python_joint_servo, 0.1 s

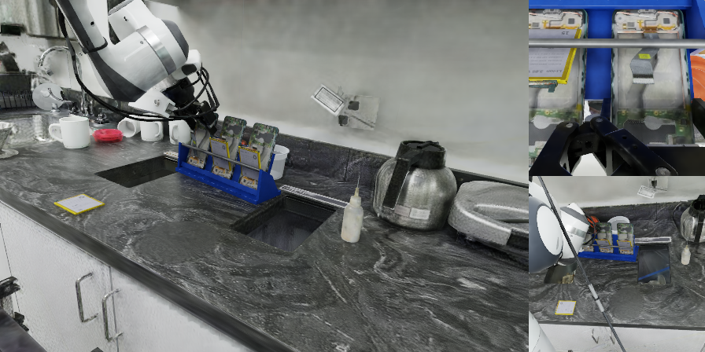R joints 24 19 -15 -121 -56 173 70, 677 147 123, 60 -6 -79, 11 99 0, 75. Camera 13 -468 324, 80 49 -34, 55 -83 7
arm.servo_j([0.420, 0.337, -0.264, -2.112, -0.977, 3.015, 1.220])
arm.gripper.move(0.075)

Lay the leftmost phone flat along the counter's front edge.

arm.servo_j([0.419, 0.316, -0.257, -2.121, -0.973, 2.998, 1.208])
arm.gripper.move(0.036)
